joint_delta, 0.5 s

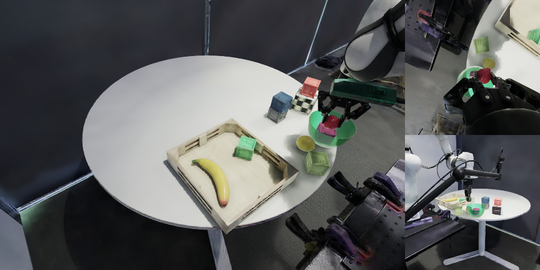R joints 10 6 -30 -152 6 156 37, 395 -157 139, -1 -1 -100, 87 49 -1, 42. Camera 222 490 608, 56 -44 -71, -61 -79 1

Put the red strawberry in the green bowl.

R439579537526622543350460
